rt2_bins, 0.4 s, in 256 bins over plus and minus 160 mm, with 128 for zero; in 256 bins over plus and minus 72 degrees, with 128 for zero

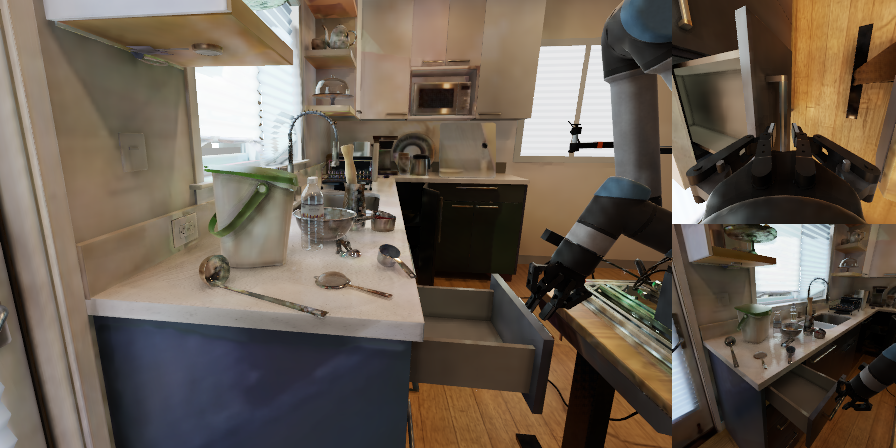R 395 63 -54, 42 0 -91, -91 -1 -42, 26. Camera 737 807 294, 13 -96 -23, -99 -14 0

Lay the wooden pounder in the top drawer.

0 143 109 203 111 128 151 177
